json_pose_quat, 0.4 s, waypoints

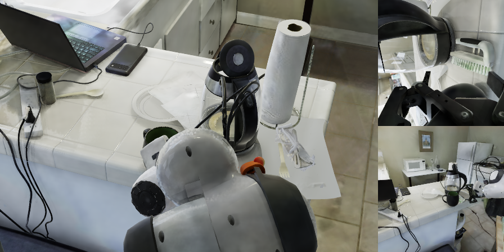R 432 -10 91, 76 -42 -50, -43 25 -87, 88. Camera -490 173 967, 76 -13 -64, -17 -99 0
{"arm": {"position": [0.432, -0.010, 0.091], "rotation": [0.258, -0.434, 0.749, -0.430], "gripper": 0.088}}

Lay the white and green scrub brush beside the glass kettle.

{"arm": {"position": [0.402, -0.002, 0.162], "rotation": [0.265, -0.437, 0.737, -0.442]}}
